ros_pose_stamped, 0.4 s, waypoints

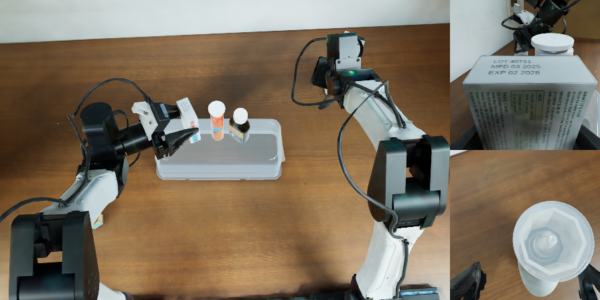R 551 -274 94, 59 -25 -77, -38 -93 1, 67. L 390 96 197, 37 -92 -12, -93 -37 -2, 50. Camera 42 34 909, 36 -2 -93, -5 -100 0
right_pose: {position: {x: 0.5514, y: -0.2740, z: 0.0943}, orientation: {x: 0.923, y: -0.180, z: 0.333, w: 0.069}}
right_gripper: {position: 0.0670}
left_pose: {position: {x: 0.3904, y: 0.0956, z: 0.1975}, orientation: {x: 0.615, y: -0.424, z: 0.554, w: 0.367}}
left_gripper: {position: 0.0497}

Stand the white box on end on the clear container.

right_pose: {position: {x: 0.5688, y: -0.2870, z: 0.0663}, orientation: {x: 0.924, y: -0.182, z: 0.328, w: 0.069}}
right_gripper: {position: 0.0679}
left_pose: {position: {x: 0.3864, y: 0.0958, z: 0.1735}, orientation: {x: 0.623, y: -0.418, z: 0.545, w: 0.374}}
left_gripper: {position: 0.0451}
